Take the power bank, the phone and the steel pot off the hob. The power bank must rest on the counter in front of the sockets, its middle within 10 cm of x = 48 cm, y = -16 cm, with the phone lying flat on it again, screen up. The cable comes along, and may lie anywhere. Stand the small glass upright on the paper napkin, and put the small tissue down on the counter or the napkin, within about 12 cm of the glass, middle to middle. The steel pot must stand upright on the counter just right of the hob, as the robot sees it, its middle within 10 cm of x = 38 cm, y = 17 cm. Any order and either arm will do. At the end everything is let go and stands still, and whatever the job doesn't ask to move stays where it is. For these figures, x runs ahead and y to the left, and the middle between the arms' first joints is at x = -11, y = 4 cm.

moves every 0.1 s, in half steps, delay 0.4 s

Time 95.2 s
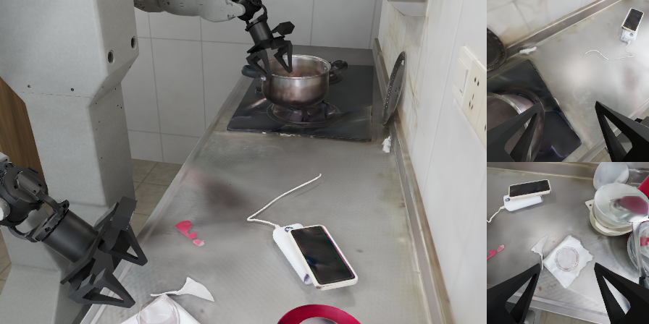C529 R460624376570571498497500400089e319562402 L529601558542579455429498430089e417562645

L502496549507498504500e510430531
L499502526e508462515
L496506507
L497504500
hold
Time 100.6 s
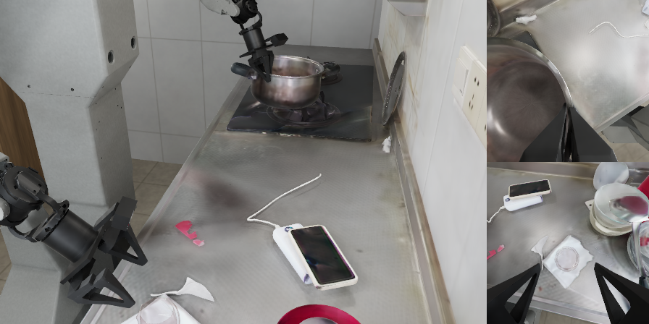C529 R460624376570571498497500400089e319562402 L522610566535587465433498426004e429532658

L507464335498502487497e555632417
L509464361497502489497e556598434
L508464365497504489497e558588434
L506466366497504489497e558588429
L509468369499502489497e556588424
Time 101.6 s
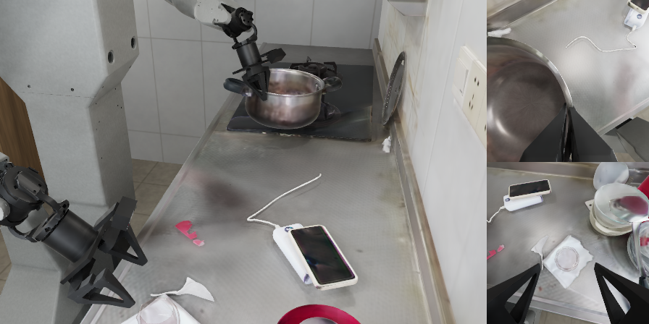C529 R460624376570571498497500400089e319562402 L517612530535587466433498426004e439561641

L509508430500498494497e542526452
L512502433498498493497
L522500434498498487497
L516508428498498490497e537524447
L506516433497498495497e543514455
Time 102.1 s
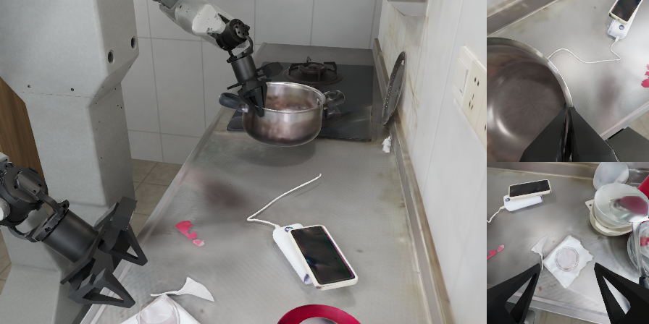C529 R460624376570571498497500400089e319562402 L514616512535587465432497427004e446572628

L512512444497500495497
L524506457498498490497
L528506469499496489497e533498475
L514506472498498493497e537490485
L516500482
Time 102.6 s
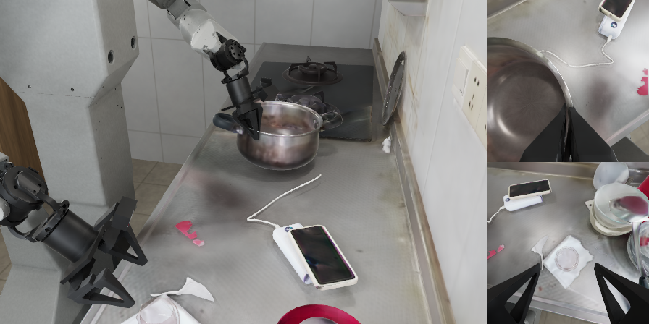C529 R460624376570571498497500400089e319562402 L510625496533587463431496428004e454578618

L528494493499496492497
L527498497501496493497
L515500495500498494497e527482500
L508502491e531478501
L514498494
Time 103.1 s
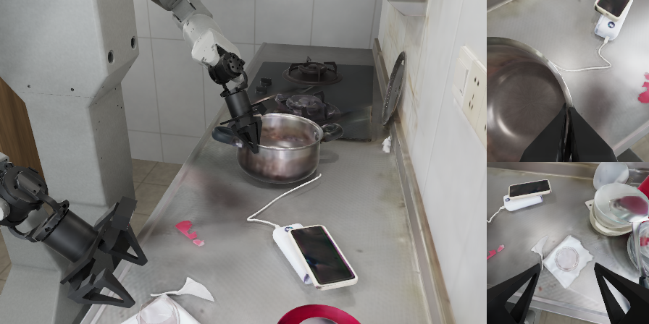C529 R460624376570571498497500400089e319562402 L511630492535586464432497427004e458578614

L514502496
L507504498
L504502498e508496499
L504502501e508494499
L506498500
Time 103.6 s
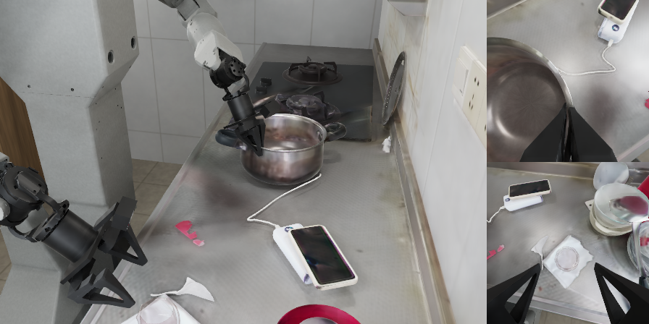C529 R460624376570571498497500400089e319562402 L513631491538585464432499427004e462576614

L506500500
L504500501
hold
hold
hold
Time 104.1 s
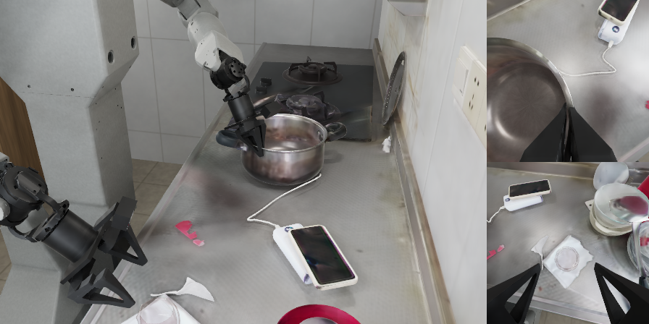C529 R460624376570571498497500400089e319562402 L514631491539585463432499426004e462575614

hold
hold
hold
L500500500501500499540
L501500499500500500540
L499500499500500500540
L493500496499502501521
L496500496499502501509
L496500499
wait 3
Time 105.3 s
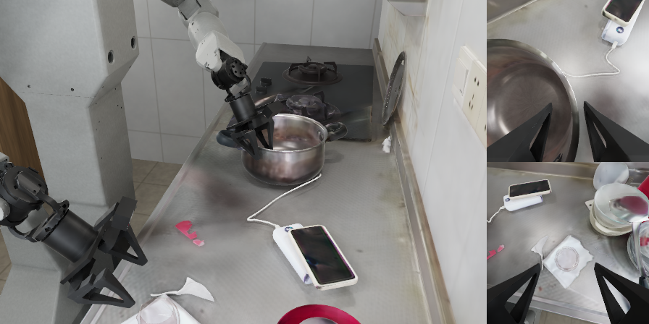C529 R460624376570571498497500400089e319562402 L515631491540584464433500426052e463575614

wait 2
L499482499
L499464499497500497500
L497436500495502493500
L502418507494502489500
L497416513492504488500e511460539
L490424518489506488500e506454548
L489438522489506488500
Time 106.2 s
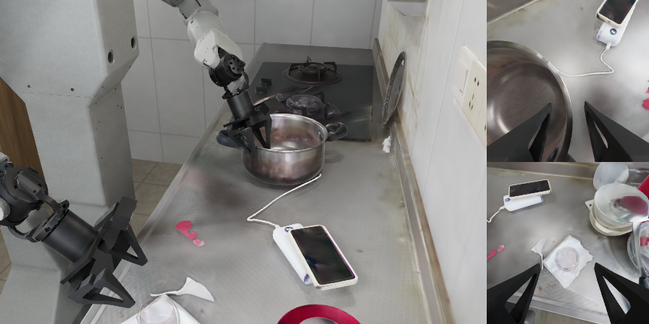C529 R460624376570571498497500400089e319562402 L513628490540584462432499427053e463574615

L490452523491504489500
L493470517495502493500
L494482510498502496500
L497490503
L499494501
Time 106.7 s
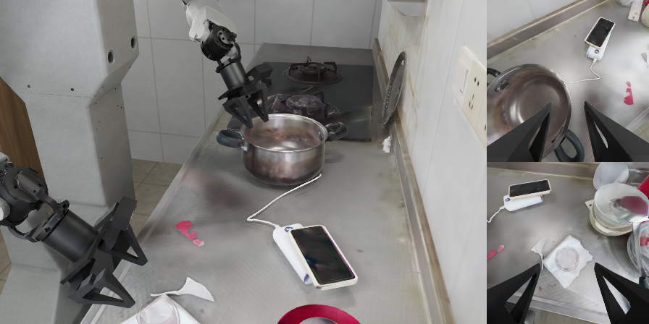C529 R460624376570571498497500400089e319562402 L511609493546576454429500430053e464566623

hold
hold
hold
hold
hold
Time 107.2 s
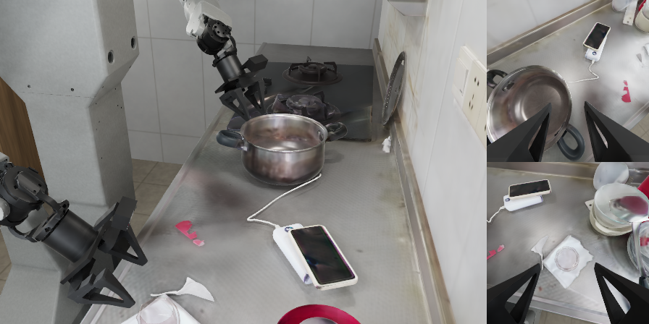C529 R460624376570571498497500400089e319562402 L510606495547575453428501431053e462564627

hold
hold
hold
hold
hold
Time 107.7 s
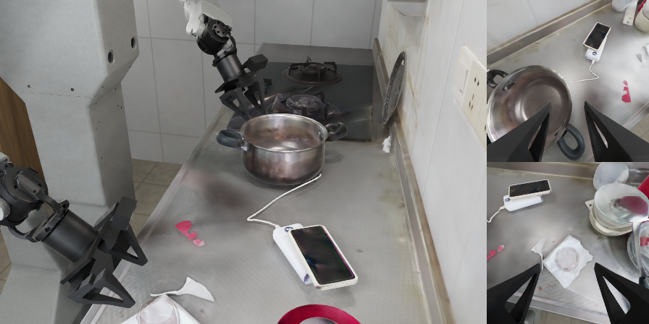C529 R460624376570571498497500400089e319562402 L510606495547574453428501431053e462564627

hold
hold
hold
hold
hold
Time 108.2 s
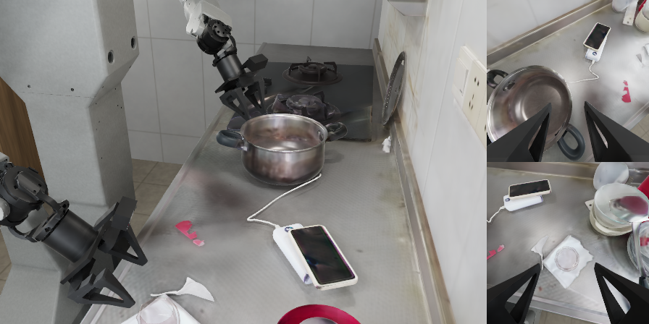C529 R460624376570571498497500400089e319562402 L510606495547574453428501431053e462564627

done
